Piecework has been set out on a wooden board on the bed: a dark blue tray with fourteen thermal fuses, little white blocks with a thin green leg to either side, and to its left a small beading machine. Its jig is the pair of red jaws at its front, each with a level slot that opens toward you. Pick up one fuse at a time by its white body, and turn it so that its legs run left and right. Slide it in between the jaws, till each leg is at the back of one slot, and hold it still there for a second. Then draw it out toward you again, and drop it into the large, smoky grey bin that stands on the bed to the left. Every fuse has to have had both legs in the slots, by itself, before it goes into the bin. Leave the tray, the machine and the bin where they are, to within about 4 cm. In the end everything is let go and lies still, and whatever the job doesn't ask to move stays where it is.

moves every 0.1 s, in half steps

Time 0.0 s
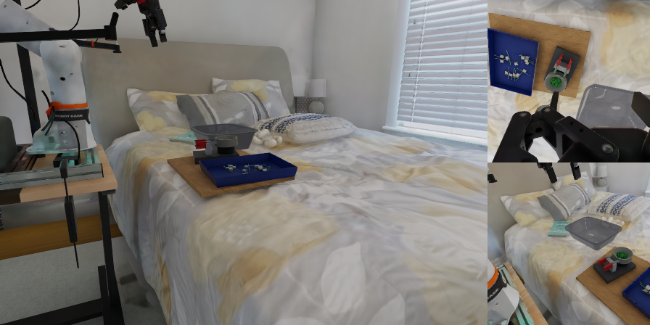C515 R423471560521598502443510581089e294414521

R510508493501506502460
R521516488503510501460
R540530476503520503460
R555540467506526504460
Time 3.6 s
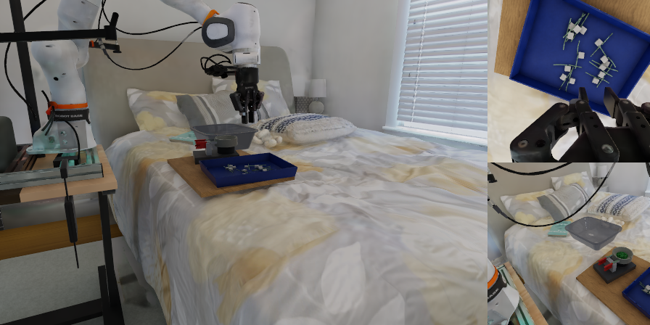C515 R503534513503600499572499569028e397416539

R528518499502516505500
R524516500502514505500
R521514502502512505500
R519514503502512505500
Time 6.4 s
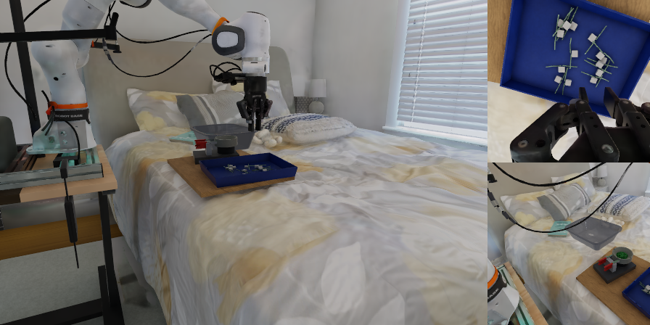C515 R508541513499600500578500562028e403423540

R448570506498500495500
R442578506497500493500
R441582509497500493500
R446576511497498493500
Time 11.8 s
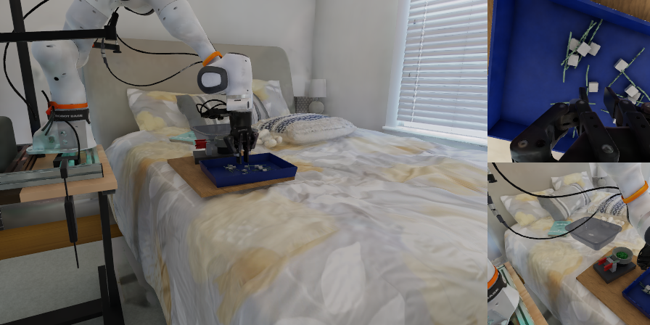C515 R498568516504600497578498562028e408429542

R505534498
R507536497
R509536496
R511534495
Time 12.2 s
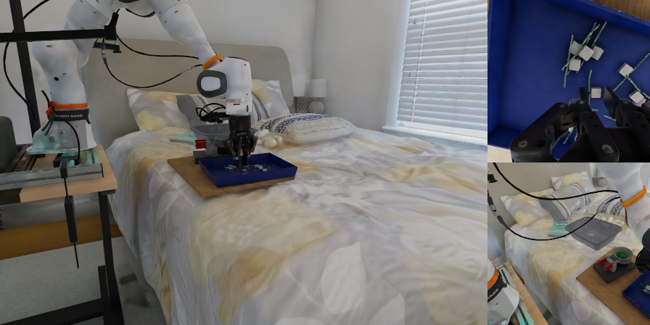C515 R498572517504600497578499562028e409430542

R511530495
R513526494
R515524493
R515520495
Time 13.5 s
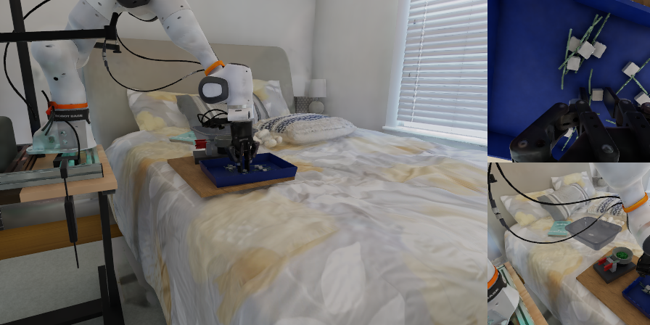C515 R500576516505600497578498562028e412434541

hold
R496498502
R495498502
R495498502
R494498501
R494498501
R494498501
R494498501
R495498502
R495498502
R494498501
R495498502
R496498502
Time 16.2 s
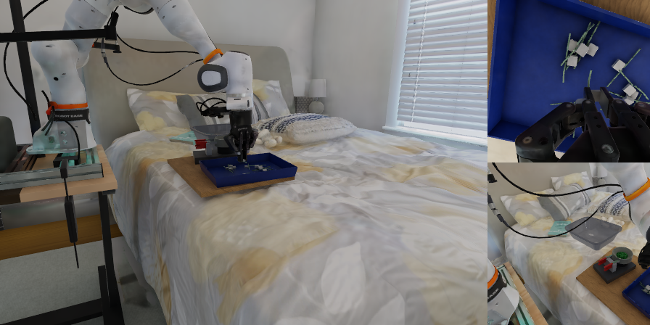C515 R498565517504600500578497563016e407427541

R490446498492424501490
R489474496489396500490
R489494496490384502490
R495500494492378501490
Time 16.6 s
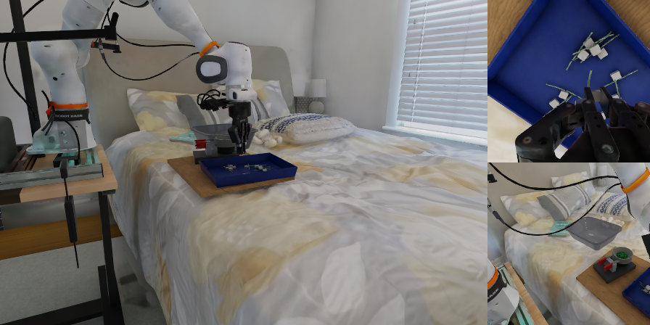C515 R497560517503600499538500592016e404423538

R499498492491376500490
R502496490493376499490
R506492493492374497490
R487490501494398496490
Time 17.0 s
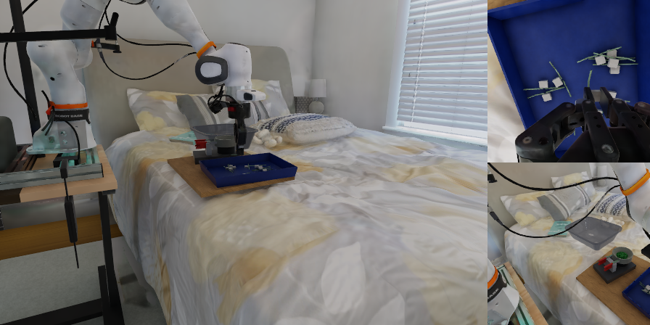C515 R496561517502600500477501597016e403423533

R469490509494424496490
R445490520494438496490
R431488526494440496490
R422484531496440495490
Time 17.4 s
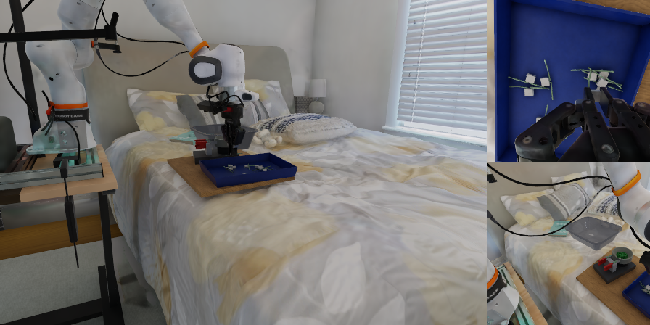C515 R488561520500600500446500584016e399420531

R419482530495442494490
R417480526497442493490
R417480526497442493490
R417480526497442493490
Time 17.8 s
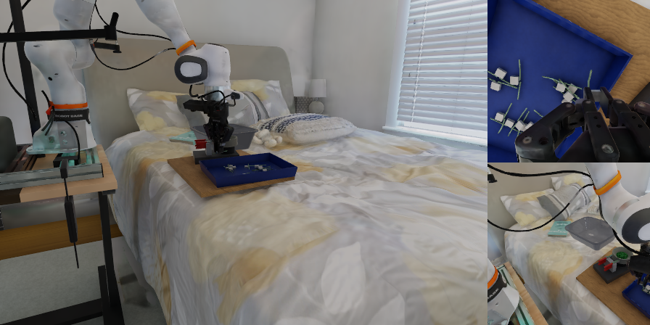C515 R475561525500600501424499565016e393414531

R419480525497442493490
R420480527496440491490
R423480528496440491490
R423480528496442491490
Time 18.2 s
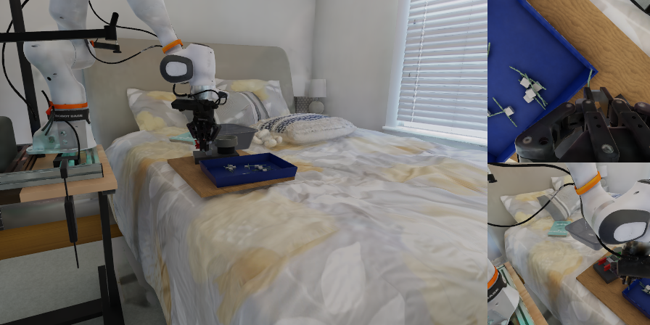C515 R462560530499600501408499540016e386409531

R423480528496442491490
R425478529498442490490
R428478530498442490490
R437480541498442490490
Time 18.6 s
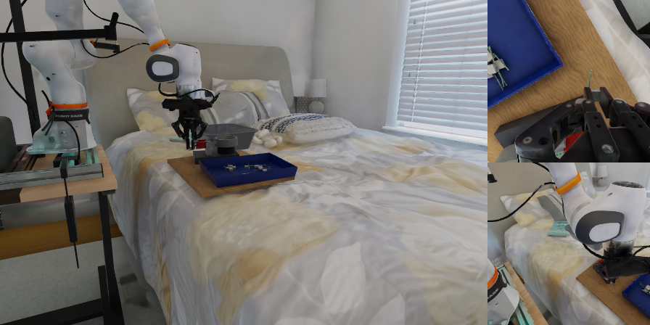C515 R449560536499600502401498512016e380405533

R446482550498442490490
R464486566498446490490
R481490570498452490490
R498490554497464488490
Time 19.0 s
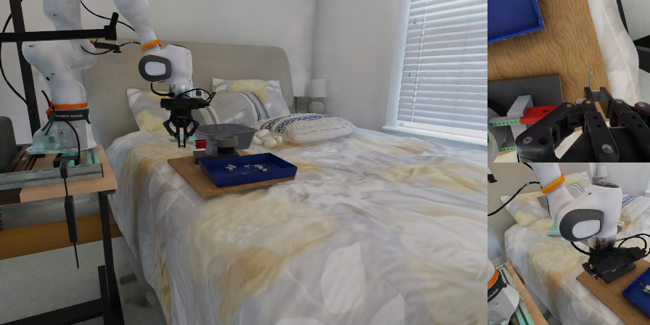C515 R441560545498600502401498486016e375402536

R509492551497478488490
R517492547500488489490
R519492546500494489490
R520494546500498489490
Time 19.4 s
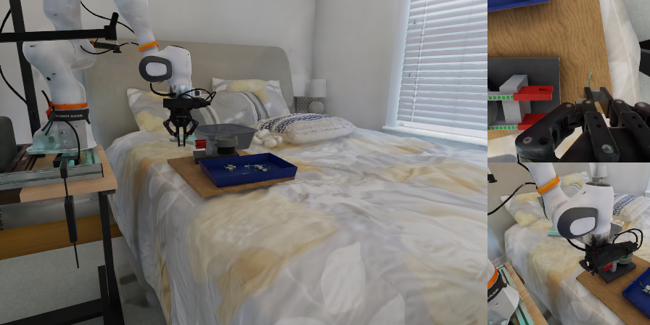C515 R440560550498600501402499478016e375402537

R527494536500500489490
R533496529500500489490
R538496522500502491490
R544498520500502491490
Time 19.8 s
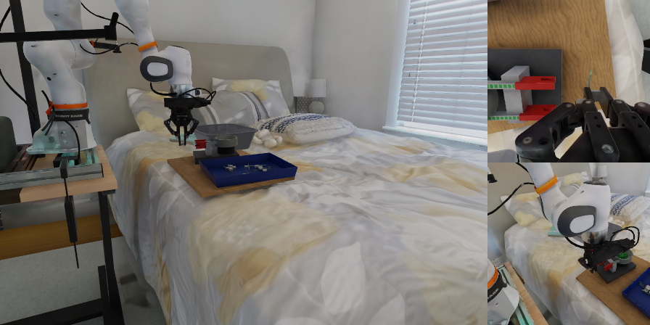C515 R440560553499600501403499478016e376402538

R543498518500502491490
R539500518499502492490
R533500516499502494490
R532500512499502494490
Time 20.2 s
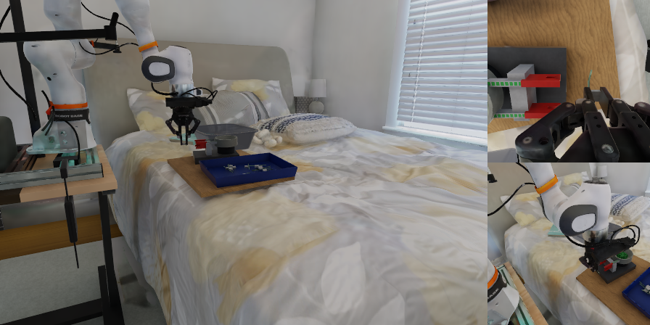C515 R441560554500600501403500478016e376403538

R531500510499502494490
R534502511499502494490
R532506512501502493490
R525506511
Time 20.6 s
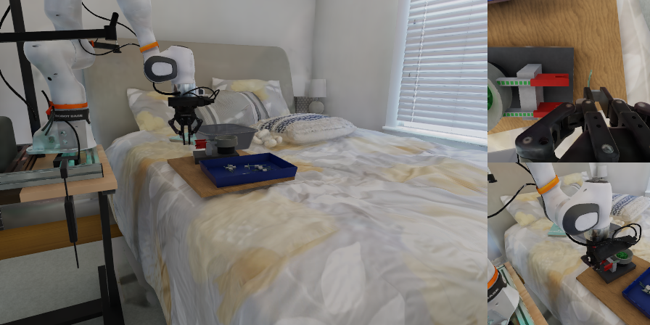C515 R444560555501600500402501478016e377403538

R518508507
R515504504
R513502505
R511500506
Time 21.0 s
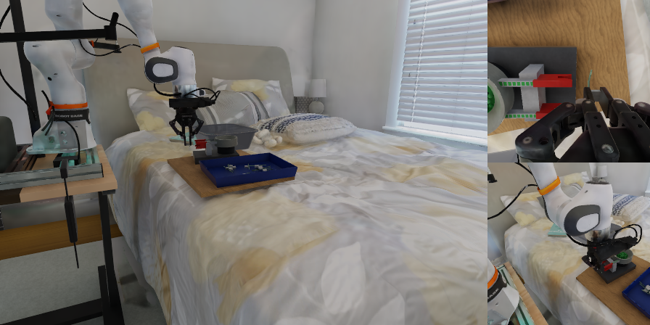C515 R445561555502600501402502478016e378404538

R511500506
R509500505
R505502502
hold
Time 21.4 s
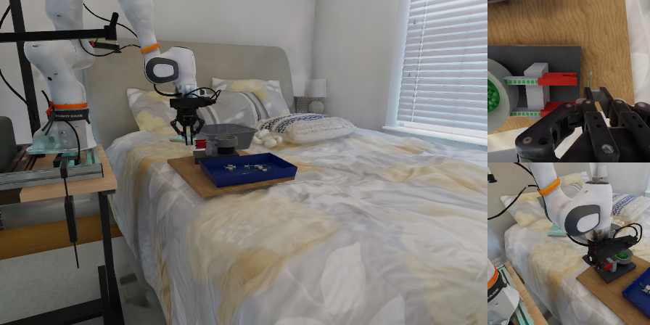C515 R446561556503600501402503479016e379404538

hold
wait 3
R505500502
R510500502498502501490
R515500504
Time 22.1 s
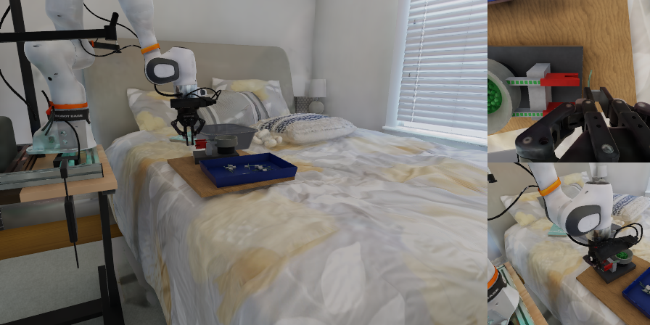C515 R447561556504600501402504479016e380404538

R517502503
R517502503
R516502502
R516502502
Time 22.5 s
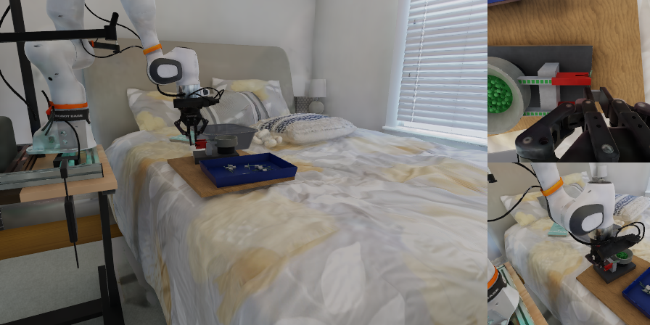C515 R450561557505600501402505480016e381405538

R516500502
R514500502
R512500501
R509500500
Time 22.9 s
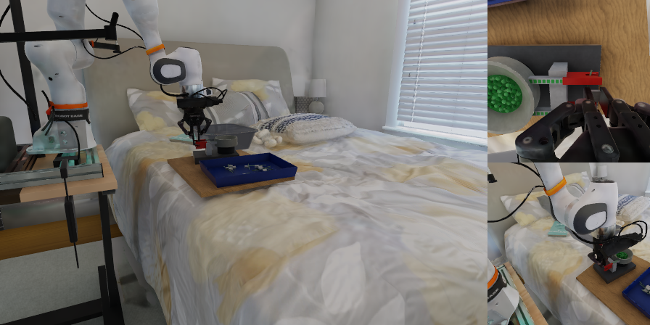C515 R453561558505600501402505480016e382406538

R505500498
hold
hold
hold
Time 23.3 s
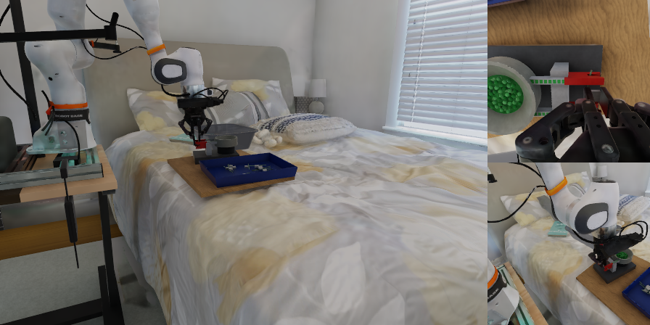C515 R453561558504600501402504479016e383406538

hold
hold
hold
hold
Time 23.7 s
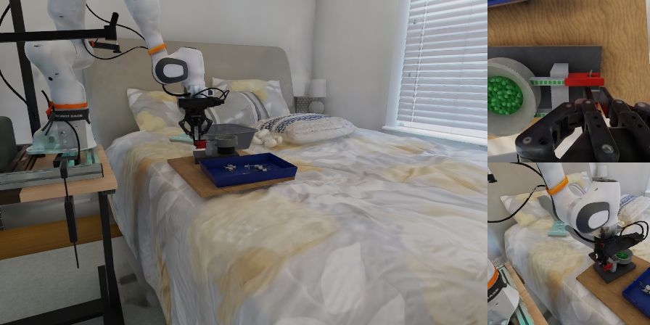C515 R453561558503600500402503479016e383406538

hold
hold
hold
hold
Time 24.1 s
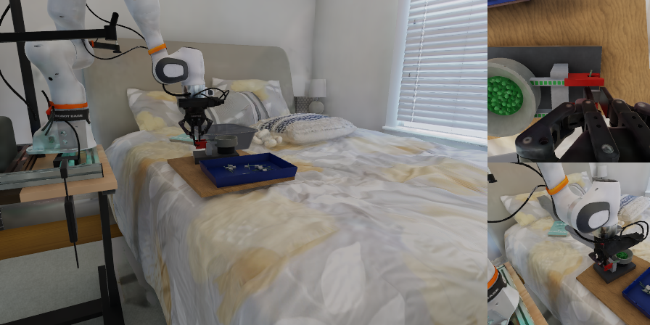C515 R453561557503600500402503479016e383406538

hold
hold
hold
hold
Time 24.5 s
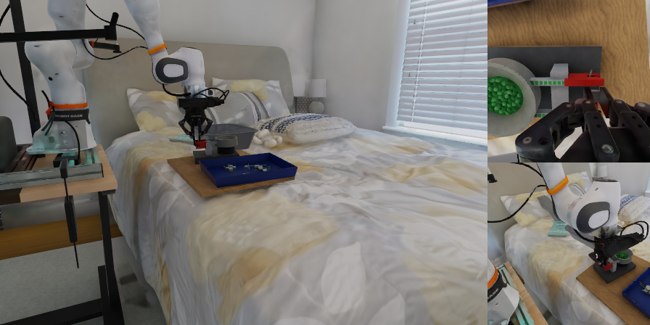C515 R453561557503600500402503479016e383406538

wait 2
R490500498
R478502495
R458502490
R440502487
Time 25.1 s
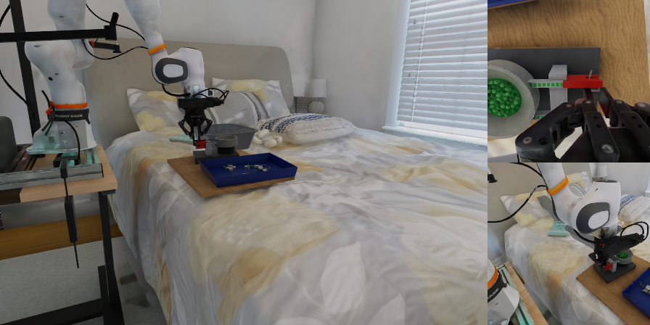C515 R453561557503600500402503480016e383406538

R415496486
R394490484
R397464489
R412436500
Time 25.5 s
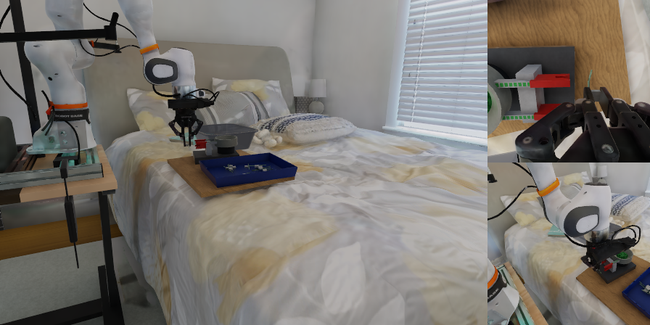C515 R443561556502600501402502481016e377403539

R445416518
R464408527
R483428545496498500490
R498452560
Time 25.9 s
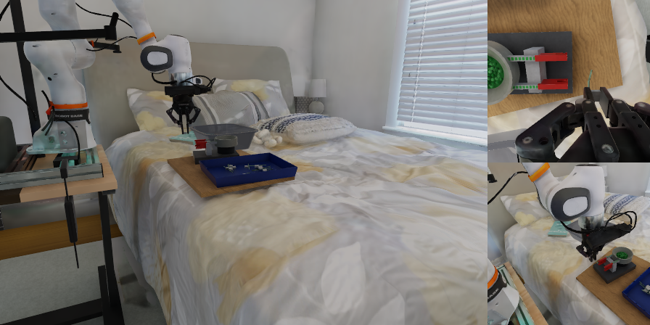C515 R442549561504600501402504481016e365399544

R508474571497500503490
R519490581501502506490
R527500584501502506490
R529508585501502506490
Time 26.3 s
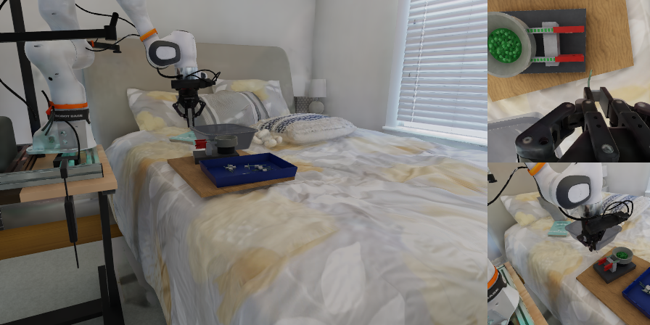C515 R447545572505600500402504482016e365399546

R533514588501502506490
R534516590501502508490
R534516590501502508490
R534516592501502508490
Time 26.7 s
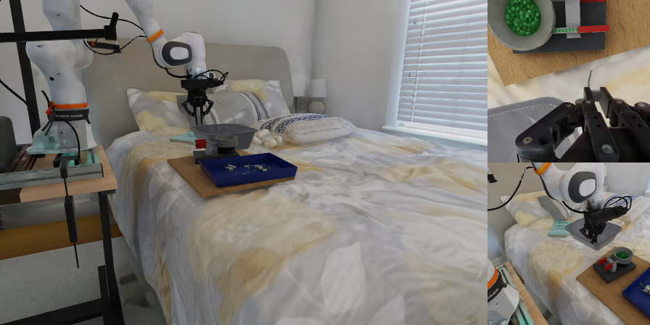C515 R453545584504600500401504483016e373401546

R536514591501502506490
R535514589499502507490
R535516589499502507490
R537518588499500507490
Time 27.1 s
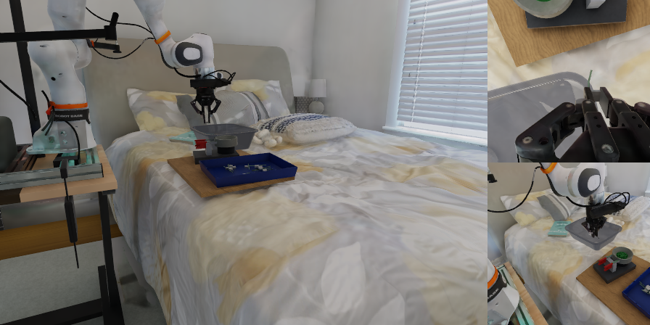C515 R460545597503600500401503485016e381405548

R538522586499500507490
R539526583499502507490
R539530583501502506490
R538532580500502504514
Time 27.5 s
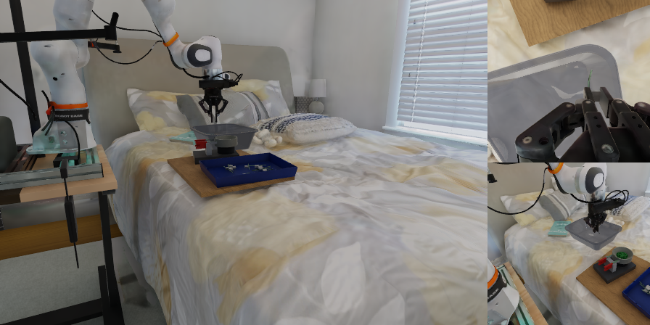C515 R466546609502600501401502486016e389411552

R534534577498500505513
R522524540498500505513
R511512506
R506500464
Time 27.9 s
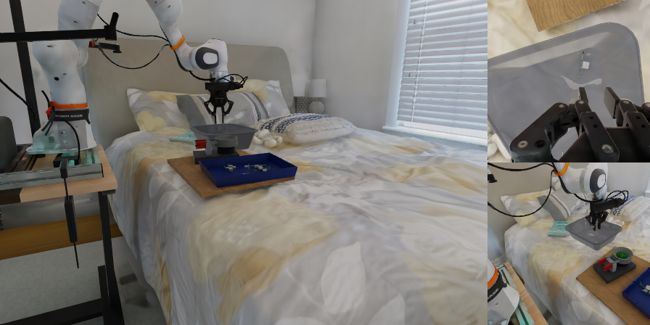C515 R471548615501600501401501488029e394415554

R503492437497502503500
R500490417
R494488404
R486488401499498503500
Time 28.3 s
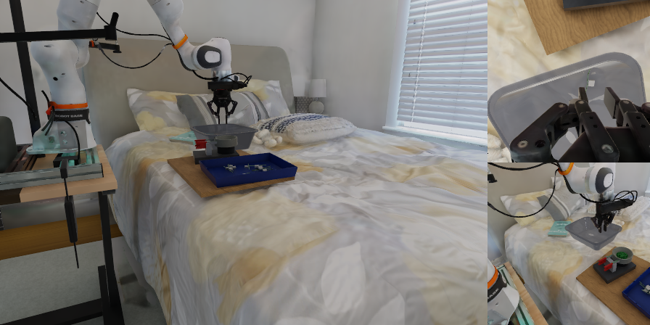C515 R476547604502600499401502490029e394414551

R479492400
R476494401502500504500
R476496408
R477498409
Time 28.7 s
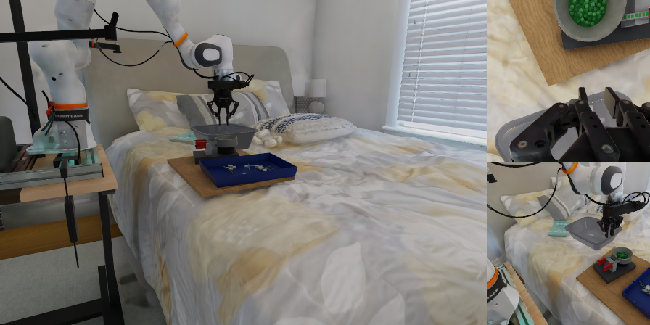C515 R477546589501600497400500492029e392412546

R480500410505500502500
R480500415
R481500414506500499500
R483500413
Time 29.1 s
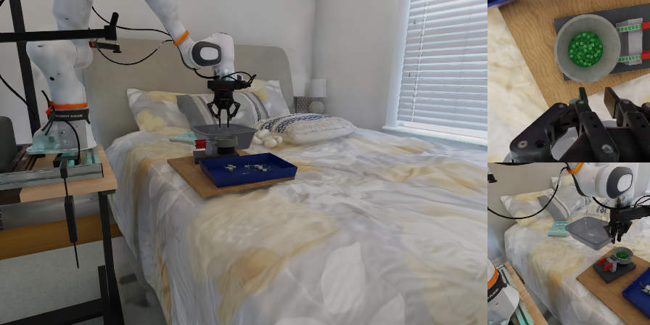C515 R479547574501600497400500493029e390411542

R482500416506500499500
R482500416
R482500416504500500500
R484500420
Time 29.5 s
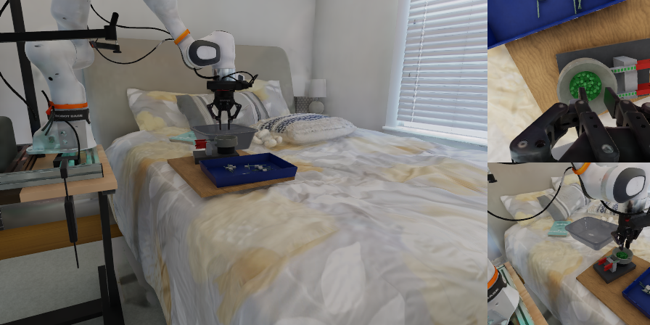C515 R480547560501600497400500495029e389410538

R484500420506500499500
R486502419506500499500
R485502421
R485512421506500499500
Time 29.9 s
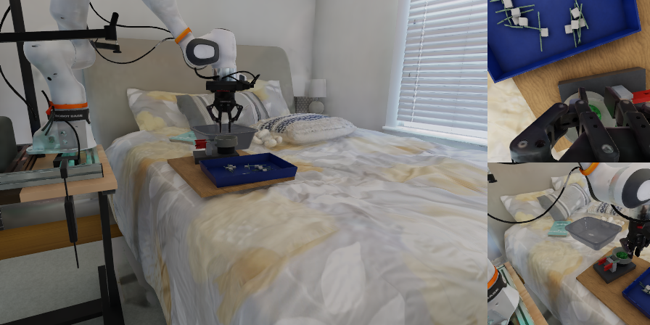C515 R482547545501600496400501497029e388410534

R487518422
R487524427506500499500
R489544435506500499500
R493560444506500499500
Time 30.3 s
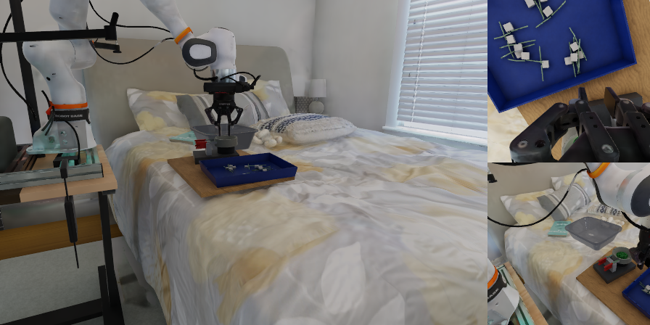C515 R482549531501600496400501499029e389411531

R494570452506500499500
R496560471506498499500
R503558483506496499500
R512550492505496498500
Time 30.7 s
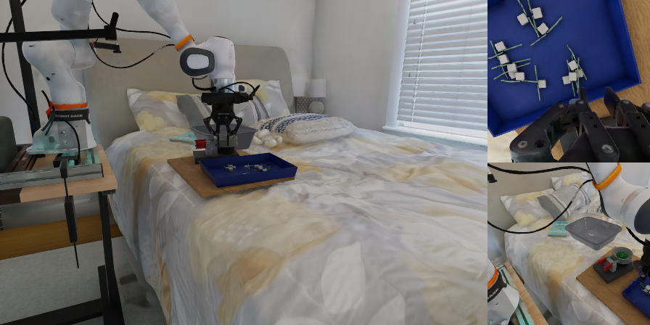C515 R482556525501600497400501501029e392414528

R514548498504496498500
R513542499504496498500
R512538503504494498500
R512532508502494499500
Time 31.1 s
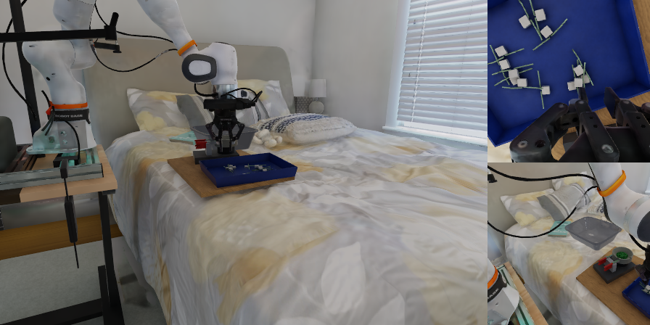C515 R484560524501600498400501502029e396417526

R512530512502494499500
R510528513
R507524515
R503520512
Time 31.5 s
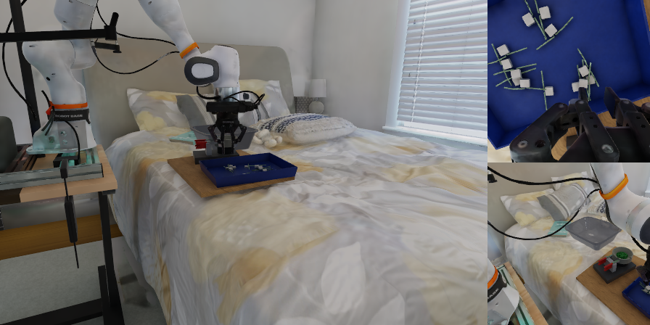C515 R486562524501600498400501501029e398419526

R500516511
R498514510
R500518511
R500522511
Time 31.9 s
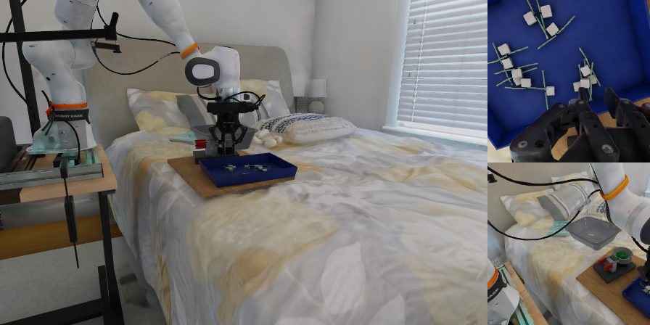C515 R486563525501600498400501501029e398419526

R502522510
R503520507
R502514505
R501512506
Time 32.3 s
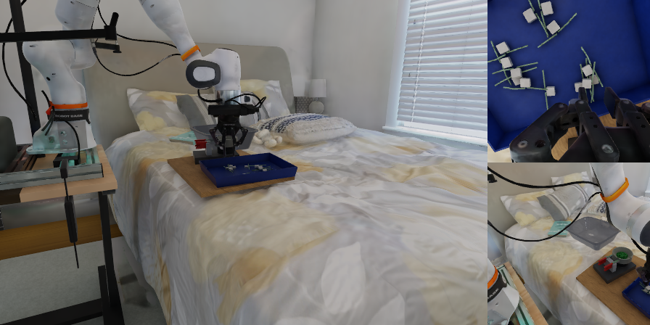C515 R487565525501600498400501500029e399420526

R501510506
R499508507
R498508505
R498508505
R497506503
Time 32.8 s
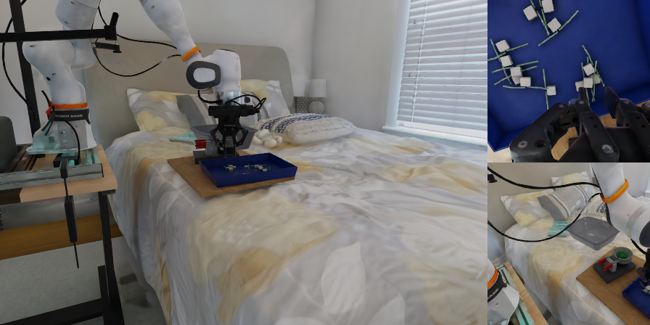C515 R487565526502600498400502500029e400421526

R496502502
hold
hold
hold
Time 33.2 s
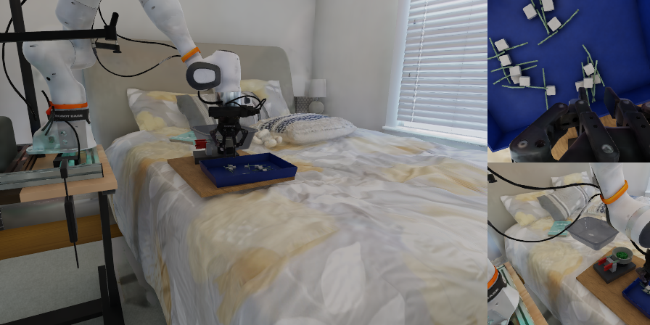C515 R487566526502600498400502499029e400421526

hold
hold
hold
hold
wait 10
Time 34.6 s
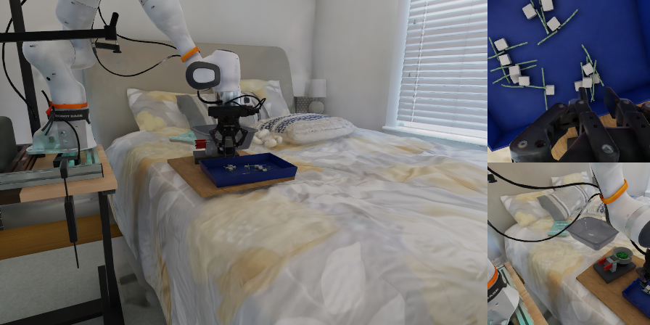C515 R486566526502600498400502499029e400421526

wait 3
R502504499
R504508500
R504508500
R504508500
R504508500
R504508500
R505508502
R505508502
R505506502
R507506501
R507504501
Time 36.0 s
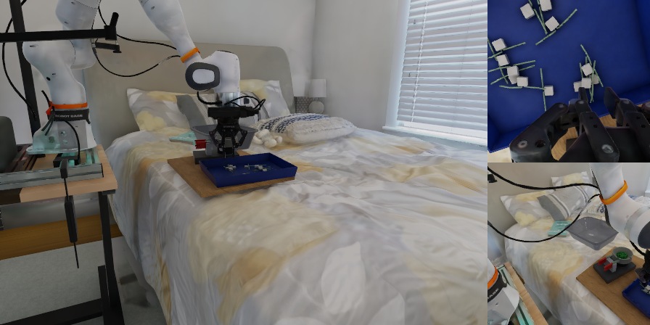C515 R486566526501600498400501499029e400421526

R506502499
R506500499
R504498500
hold
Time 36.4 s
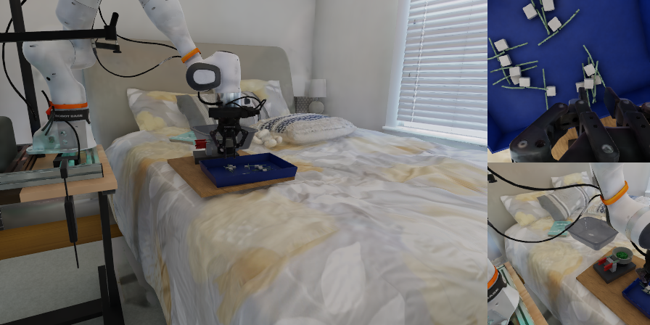C515 R487566526502600499400502499029e400422526

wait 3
R498504501
R501506502
R501506502
R502504499
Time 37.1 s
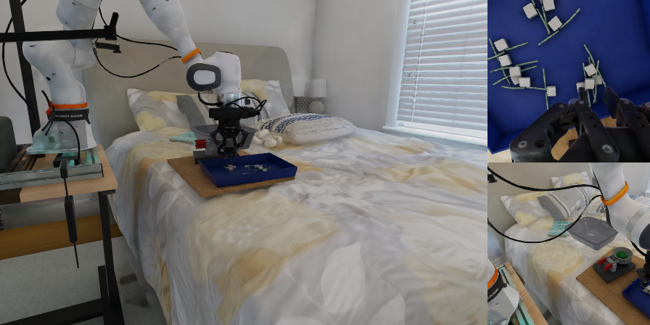C515 R487567526502600499400502499029e401422526

hold
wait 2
R499508498
R497518499
R499518498
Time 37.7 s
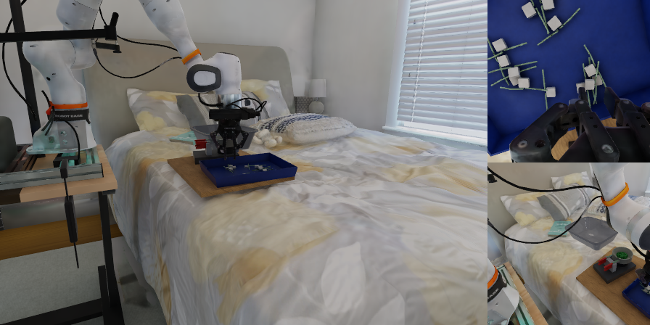C515 R487568526501600499400501499029e401423525

R502520499
R504520498
R504520498
R504516498
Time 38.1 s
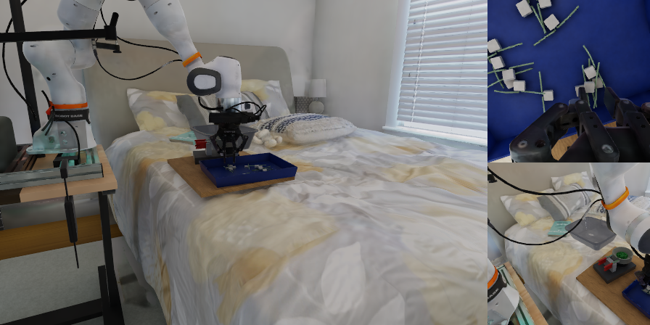C515 R486571526501600499400501499029e403424525

R505516498
R505516498
R505516498
R505512498
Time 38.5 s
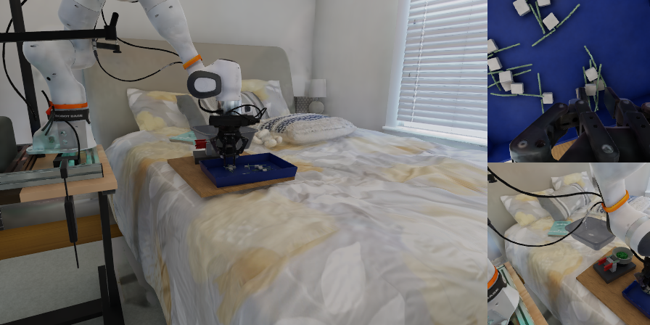C515 R487573526501600499400501500029e404426525

R504506498
R504502498
R504500498
R503500497
